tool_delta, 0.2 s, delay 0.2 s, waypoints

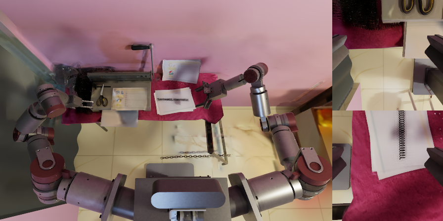R 178 1042 431, -54 84 4, 1 -4 100, 82. L -430 1007 366, 0 98 18, 100 0 1, 81. Camera 1181, 1 94 33, 100 -1 0

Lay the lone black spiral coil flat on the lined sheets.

done
